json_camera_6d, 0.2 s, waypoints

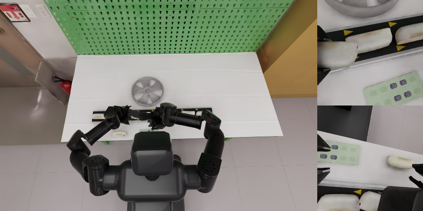R -66 136 1320, -39 43 82, -18 -90 38, 24. L -217 81 1396, 22 21 95, -19 97 -17, 38. Camera 1427, 1 -40 -92
{"right": {"position": [-0.066, 0.136, 1.320], "rotation": [-0.904, 0.003, -0.429, -0.185, -0.905, 0.383], "gripper": 0.024}, "left": {"position": [-0.217, 0.081, 1.396], "rotation": [0.956, 0.146, -0.253, -0.193, 0.966, -0.173], "gripper": 0.038}}

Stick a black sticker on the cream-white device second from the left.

{"right": {"position": [-0.061, 0.173, 1.356], "rotation": [-0.959, 0.037, -0.281, -0.152, -0.905, 0.397], "gripper": 0.024}, "left": {"position": [-0.234, 0.068, 1.404], "rotation": [0.996, -0.033, -0.086, 0.004, 0.948, -0.318], "gripper": 0.000}}
